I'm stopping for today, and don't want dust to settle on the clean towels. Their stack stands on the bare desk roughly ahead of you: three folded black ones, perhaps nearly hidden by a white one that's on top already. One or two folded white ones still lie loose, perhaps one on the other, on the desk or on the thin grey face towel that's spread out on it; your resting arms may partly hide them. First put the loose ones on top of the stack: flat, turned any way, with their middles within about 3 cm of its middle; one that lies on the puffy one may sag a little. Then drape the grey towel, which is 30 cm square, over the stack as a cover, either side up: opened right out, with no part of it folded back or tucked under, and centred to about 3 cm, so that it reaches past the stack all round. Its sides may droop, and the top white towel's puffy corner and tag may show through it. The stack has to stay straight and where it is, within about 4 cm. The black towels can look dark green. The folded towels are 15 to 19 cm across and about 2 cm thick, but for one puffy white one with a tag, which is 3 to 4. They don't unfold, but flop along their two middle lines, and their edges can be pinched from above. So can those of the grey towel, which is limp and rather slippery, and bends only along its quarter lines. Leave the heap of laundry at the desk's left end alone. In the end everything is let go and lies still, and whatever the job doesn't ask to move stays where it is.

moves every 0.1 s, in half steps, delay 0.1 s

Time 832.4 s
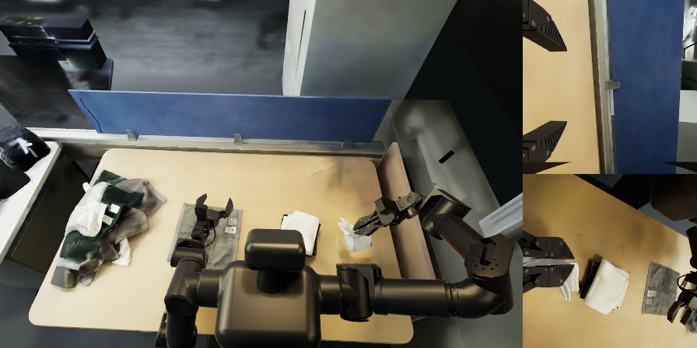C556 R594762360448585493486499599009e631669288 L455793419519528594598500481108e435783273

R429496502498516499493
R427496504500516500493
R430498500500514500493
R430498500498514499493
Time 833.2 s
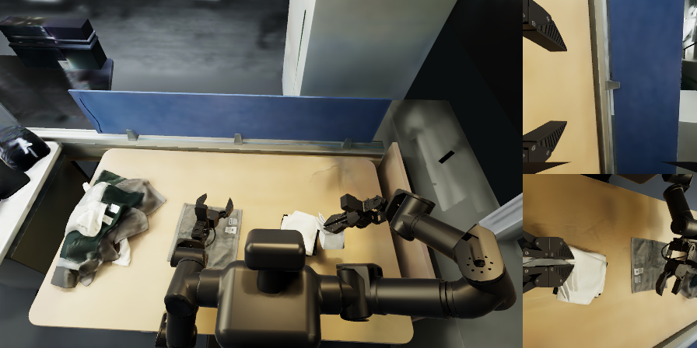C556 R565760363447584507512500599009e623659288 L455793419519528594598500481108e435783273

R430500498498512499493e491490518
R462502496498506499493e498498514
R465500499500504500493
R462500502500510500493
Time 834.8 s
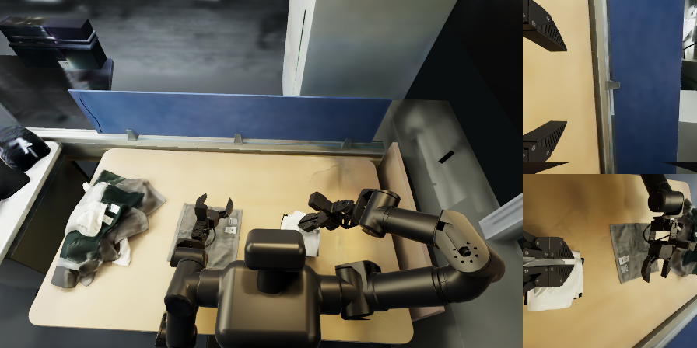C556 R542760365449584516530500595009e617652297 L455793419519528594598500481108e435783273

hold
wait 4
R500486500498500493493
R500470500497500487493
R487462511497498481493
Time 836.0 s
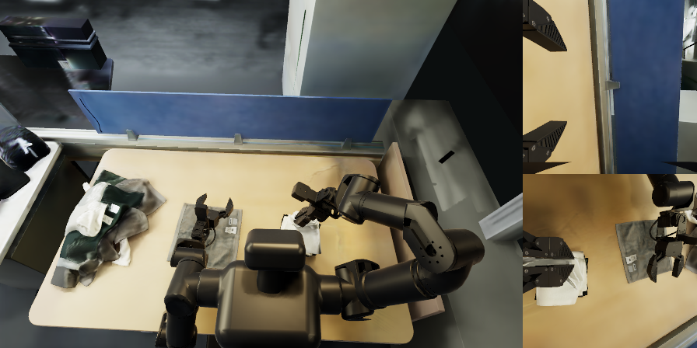C556 R536753367466593511532500595009e595640301 L455793419519528594598500481108e435783273

R442504524493496478493e422492568
R452502516497496487493
R462502513497498489493
R470500513497500489493e472508542
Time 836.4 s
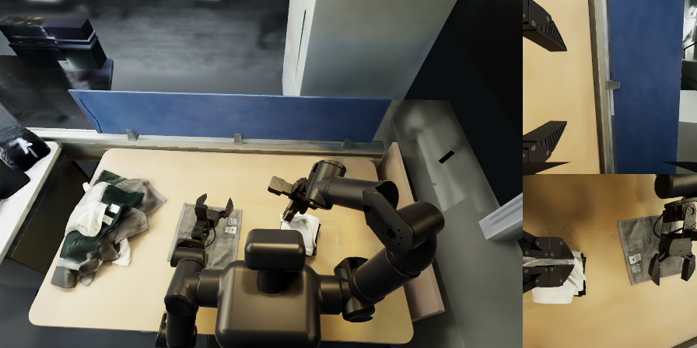C556 R527754371479598507531500595009e579637312 L455793419519528594598500481108e435783273

R469500515498498491493e489514549
R467500508497498495493
R473500507497498495493
R486498505e510514532
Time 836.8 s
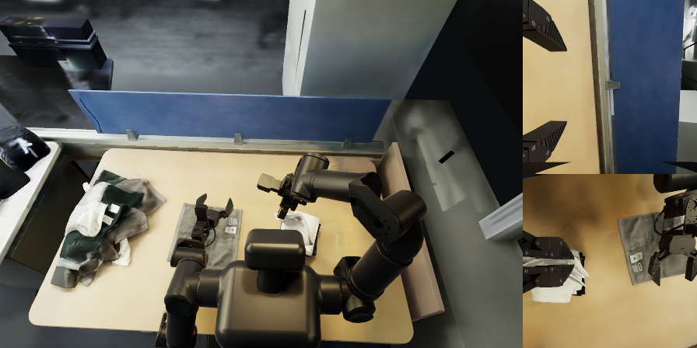C556 R522754373486599505530500595009e575638319 L455793419519528594598500481108e435783273

R488498505499500498493e523518537
R481498503
R478500505499498498493
R484500506500500494493
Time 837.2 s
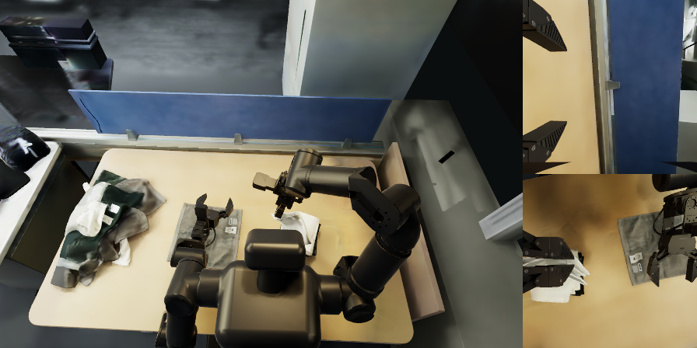C556 R520755374488599504530500595009e575641324 L455793419519528594598500481108e435783273

R486498505e510518534
R491498502e525518531
R490500497
R494498500
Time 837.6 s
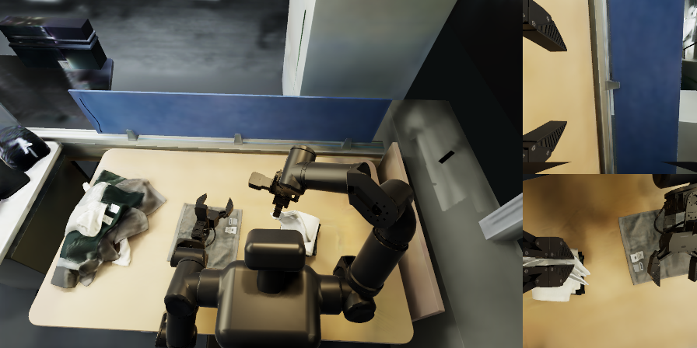C556 R519755375491600504531499595009e574643328 L455793419519528594598500481108e435783273

R498496501
R498496501
hold
hold
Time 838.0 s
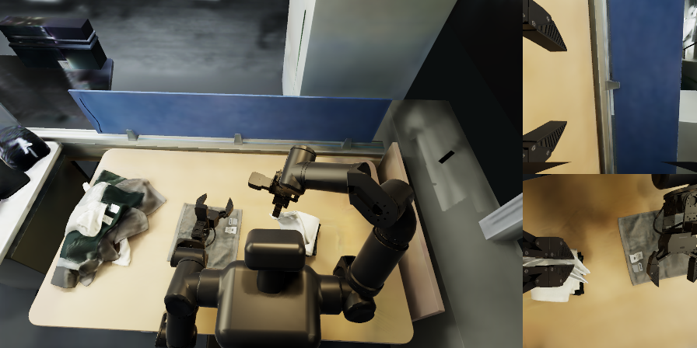C556 R518755375490599504530500595009e575643328 L455793419519528594598500481108e435783273

hold
hold
hold
hold
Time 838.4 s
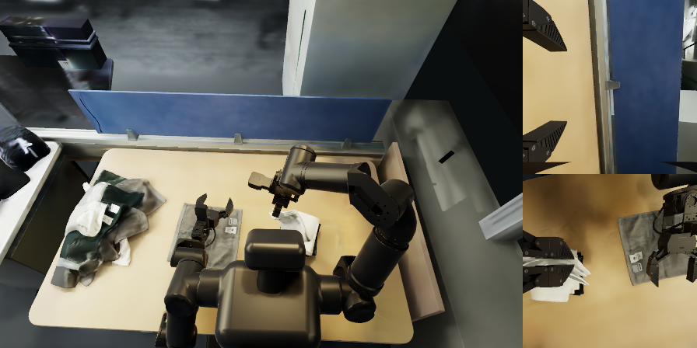C556 R518755375490599504530500595009e575643328 L455793419519528594598500481108e435783273

hold
hold
hold
hold
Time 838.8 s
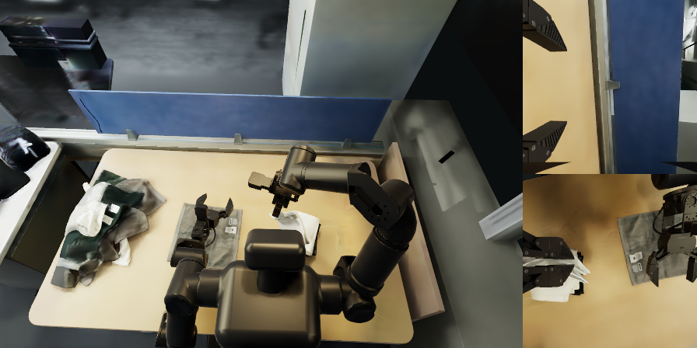C556 R518754375490599504530500595009e575643328 L455793419519528594598500481108e435783273

hold
hold
hold
hold
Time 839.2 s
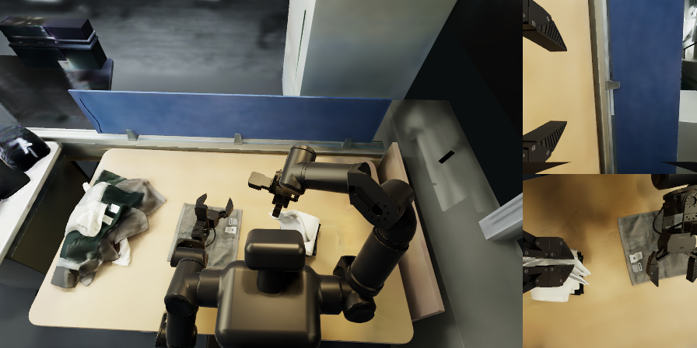C556 R518754375490599504530499595009e575643328 L455793419519528594598500481108e435783273

hold
hold
hold
hold
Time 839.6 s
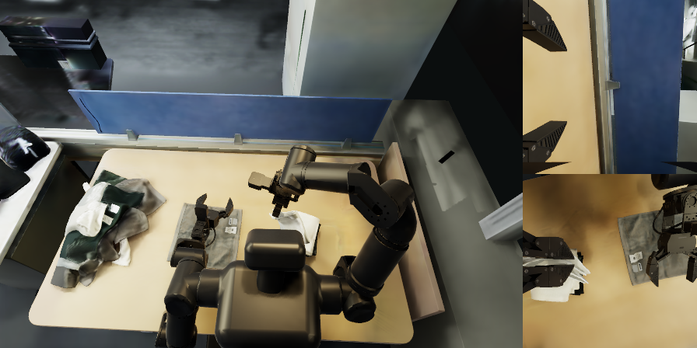C556 R518754375490599504530499595009e575643328 L455793419519528594598500481108e435783273

hold
hold
hold
hold
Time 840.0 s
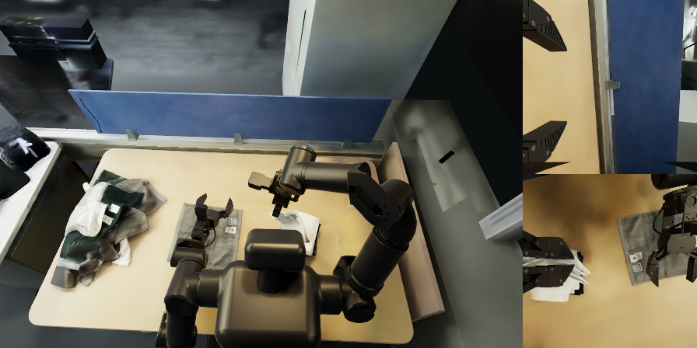C556 R518754375490599504530499595009e575643328 L455793419519528594598500481108e435783273

hold
hold
hold
hold
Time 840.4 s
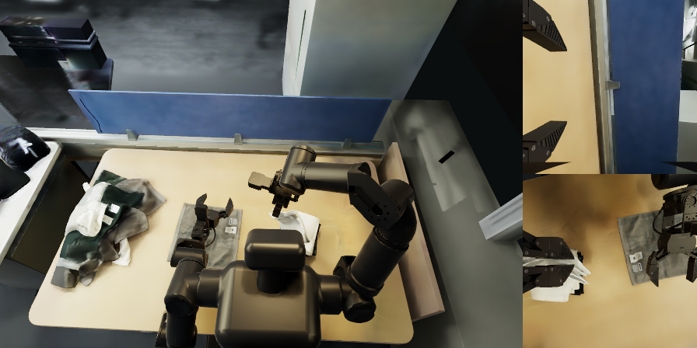C556 R518754375490599504530499595009e575643328 L455793419519528594598500481108e435783273

hold
hold
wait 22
R500520500
R498540499
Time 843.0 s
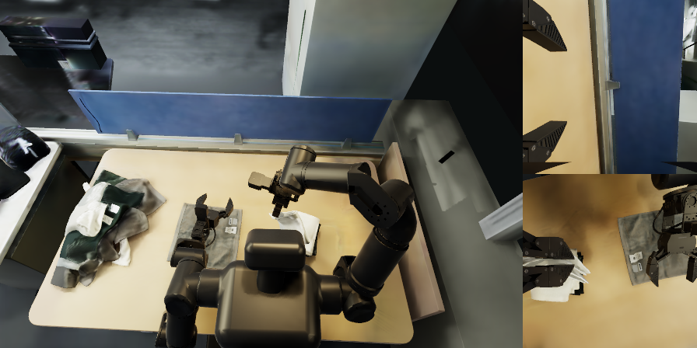C556 R518755375490599504530499595009e575643329 L455793419519528594598500481108e435783273

R507554496e525532546
R515558498498500501493e538540551
R530546504497500510493
R549532511500500515493
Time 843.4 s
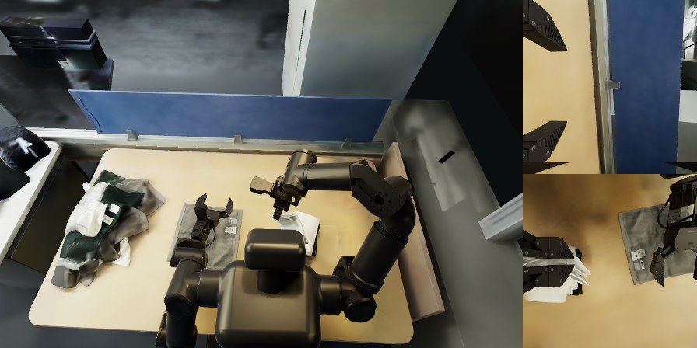C556 R520763377489599505530498595009e581648335 L455793419519528594598500481108e435783273

R562526516502502515493
R563526512500502515493
R559528511500500516493
R558528517502500517493
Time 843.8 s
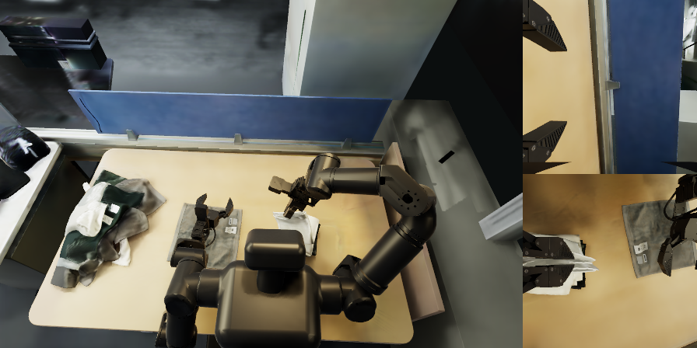C556 R531768381478597508530499596009e599655335 L455793419519528594598500481108e435783273

R554534516504502518493
R549538517503502519493
R542544513501502519493
R540548515501502519493
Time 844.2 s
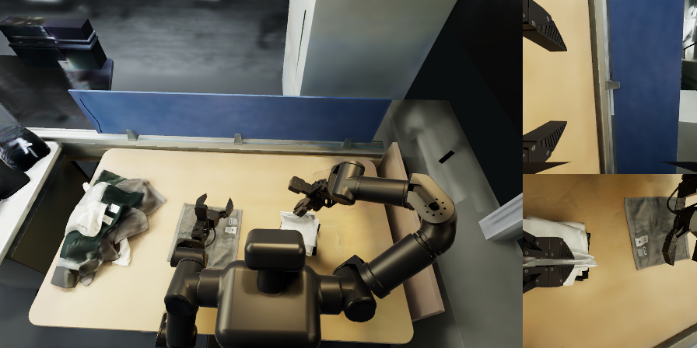C556 R542774387466593512529498596009e616667330 L455793419519528594598500481108e435783273

R534550513502502517493e563578481
R528550511502502515493e550572482
R513534505499502510493
R510530503498502508493
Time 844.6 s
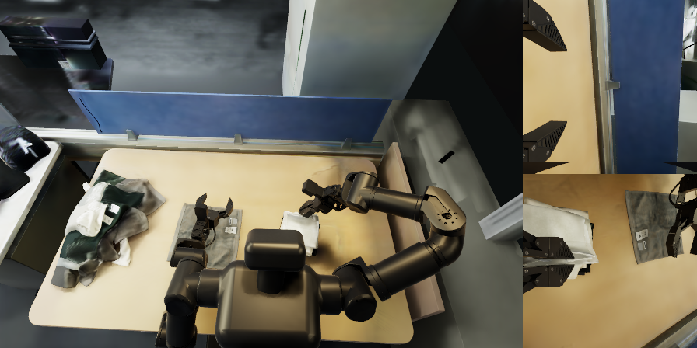C556 R548782390457589515530499595009e627680327 L455793419519528594598500481108e435783273

R509528506500500506493
R511530505500500506493
R508526502500500506493
R508522502
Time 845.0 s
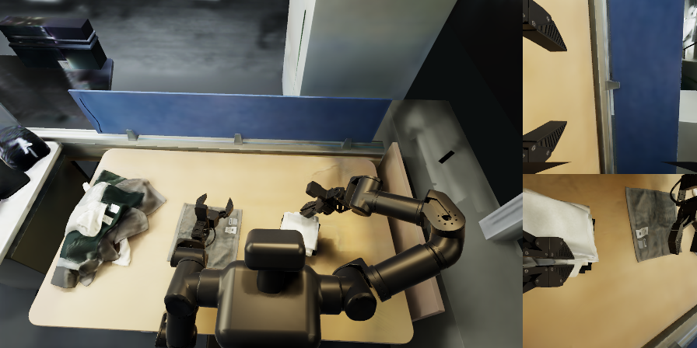C556 R549786392453587516530499595009e630684326 L455793419519528594598500481108e435783273

R506520500499502504493
R504516501
R504518501499500504493
R505518503
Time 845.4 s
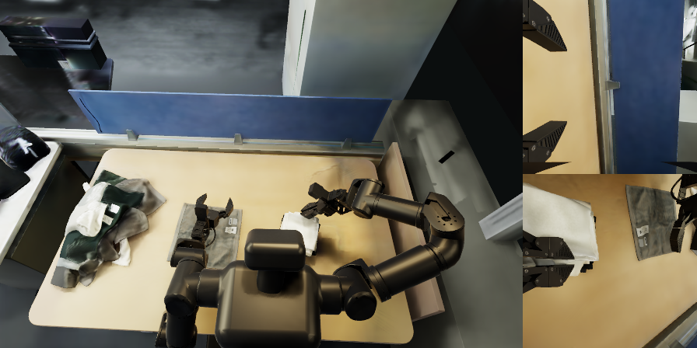C556 R550789393450585516530499595009e631687326 L455793419519528594598500481108e435783273

R504514499
R501508496
R501504498
R501504498
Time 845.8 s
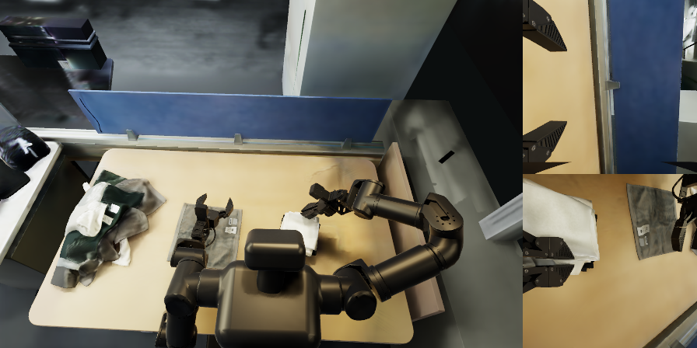C556 R551791393450585516530499595009e631688326 L455793419519528594598500481108e435783273

hold
hold
hold
hold
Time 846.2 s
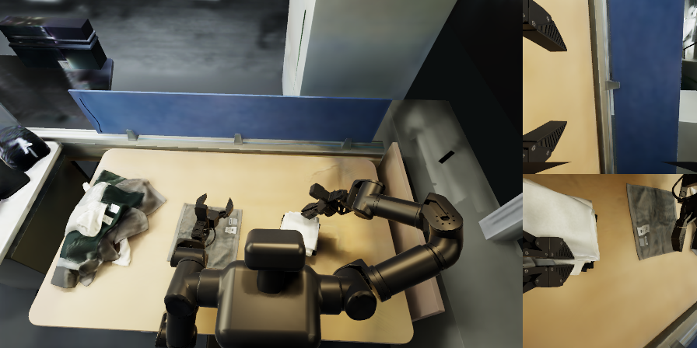C556 R551791393450585516530500595009e631688326 L455793419519528594598500481108e435783273

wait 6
R500500500500500500517
R500500500500500500517
R500498500500500500514
R500498500500500500506
hold
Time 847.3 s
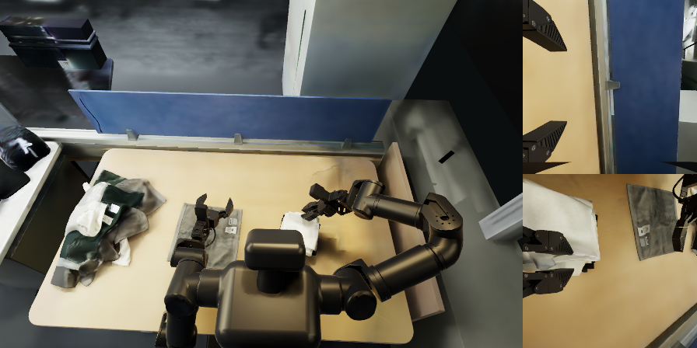C556 R551792393450585516530500595024e631688327 L455793419519528594598500481108e435783273

hold
hold
hold
R501478504500500500508
R502458509500500500508
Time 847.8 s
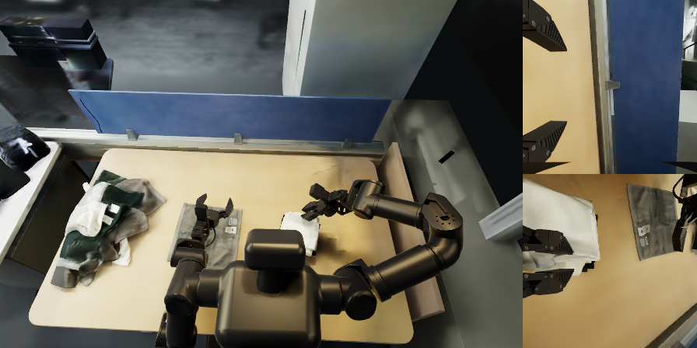C556 R551791393450585516530500595025e631688326 L455793419519528594598500481108e435783273

R516434519504500501516
R532424521504500501513
R534438521504502501512
R528456520502502501507
